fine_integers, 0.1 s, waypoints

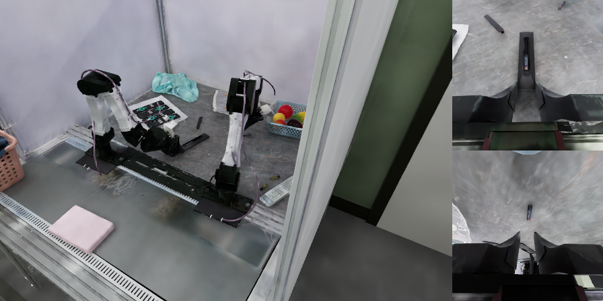R 413 -195 56, 2 4 -100, -77 -63 -4, 30. L 177 28 20, 87 -32 -38, -35 -94 -1, 44. Camera -712 -644 902, 70 33 -64, 43 -90 0
41341,-19470,5639,-27967,13280,50,3004,17697,2755,2008,24193,-4398,16285,4361

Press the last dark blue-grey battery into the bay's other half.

42134,-21170,5474,-27665,13855,809,3100,17685,2711,2037,24244,-4380,16141,0
